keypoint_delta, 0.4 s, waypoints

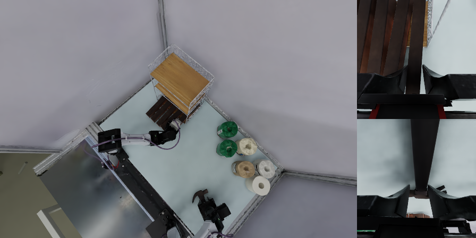R 171 1102 -269, 0 100 0, -92 1 -39, 51. L -22 1072 214, 51 55 66, 78 3 -62, 39. Camera 1124, 0 97 24, 100 0 0

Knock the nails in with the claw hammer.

R495507497493501498502500501 L510513504502496499510498495
